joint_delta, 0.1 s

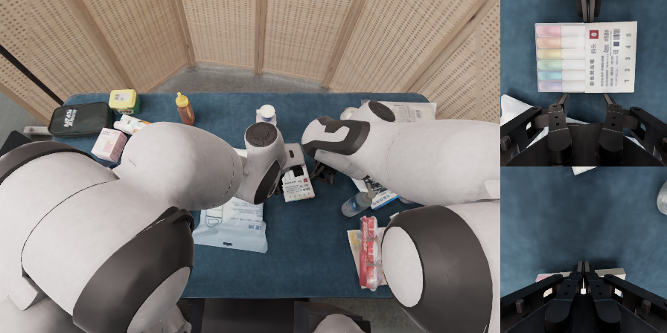R joints 9 19 -4 -135 28 144 13, 469 -178 38, -14 24 -96, -97 -23 8, 1. L joints -20 23 -14 -135 -13 164 10, 439 -57 33, 2 -19 -98, -96 -26 3, 45. Camera 152 5 862, 37 3 -93, 9 -100 0

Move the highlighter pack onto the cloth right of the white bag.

R495522509512517503481499 L490526506518515517502501
